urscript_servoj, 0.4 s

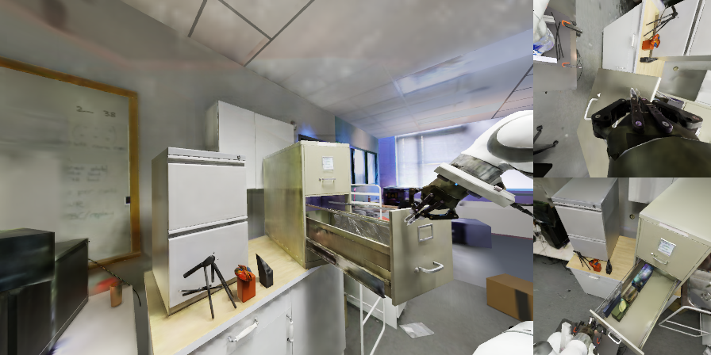R joints -20 -78 -21 -143 4 97 50, 205 -151 397, 64 11 -76, 75 13 65, 0. Camera 49 521 540, 81 -59 2, -59 -81 -3
servoj([-0.3492, -1.3562, -0.3646, -2.4945, 0.0639, 1.7009, 0.8739])
rq_move(255)

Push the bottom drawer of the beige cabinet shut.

servoj([-0.2941, -1.1384, -0.3311, -2.4954, 0.1117, 1.9723, 0.9002])
